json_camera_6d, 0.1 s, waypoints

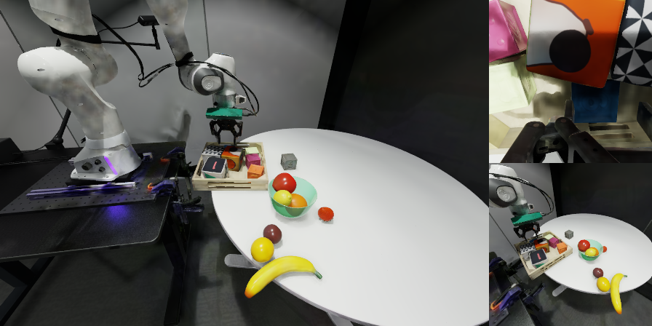R -79 -94 840, -1 83 56, -100 -6 6, 67. Camera 478, 0 -83 -56
{"arm": {"position": [-0.079, -0.094, 0.840], "rotation": [-0.085, 0.555, -0.827, -0.996, -0.058, 0.064], "gripper": 0.067}}

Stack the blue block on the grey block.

{"arm": {"position": [-0.073, -0.081, 0.851], "rotation": [-0.078, 0.556, -0.827, -0.997, -0.045, 0.064], "gripper": 0.068}}
